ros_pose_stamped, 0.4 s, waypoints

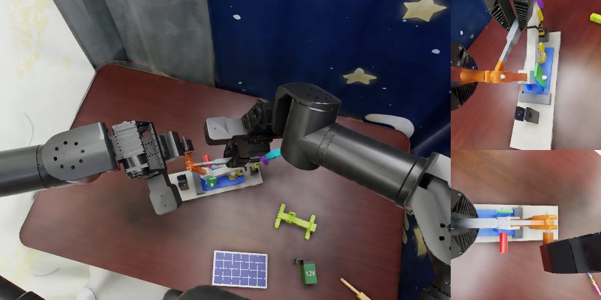R 429 75 153, -17 33 -93, 88 47 0, 12. L 415 186 183, 41 -18 -89, -43 83 -36, 13. Camera 148 14 969, 35 9 -93, 26 -97 0
right_pose: {position: {x: 0.4294, y: 0.0746, z: 0.1529}, orientation: {x: -0.505, y: -0.842, z: -0.097, w: 0.161}}
right_gripper: {position: 0.0119}
left_pose: {position: {x: 0.4145, y: 0.1858, z: 0.1829}, orientation: {x: -0.258, y: 0.938, z: -0.145, w: 0.179}}
left_gripper: {position: 0.0125}

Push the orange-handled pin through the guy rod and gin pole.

right_pose: {position: {x: 0.4294, y: 0.0744, z: 0.1528}, orientation: {x: -0.505, y: -0.842, z: -0.097, w: 0.161}}
right_gripper: {position: 0.0000}
left_pose: {position: {x: 0.4114, y: 0.1836, z: 0.1828}, orientation: {x: -0.257, y: 0.939, z: -0.143, w: 0.179}}
left_gripper: {position: 0.0000}
